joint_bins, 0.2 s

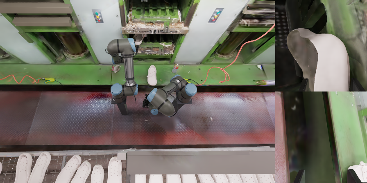R joints 43 -150 -137 -12 42 56, 69 53 101, 77 29 -57, 62 -12 78, 61. L joints -85 -128 -122 44 70 103, 679 190 406, 85 -29 -43, -39 19 -90, 61. Camera -500 153 1663, 38 0 -92, 0 -100 0

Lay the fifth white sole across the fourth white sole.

128 128 128 128 128 128 180 128 128 128 128 128 128 169
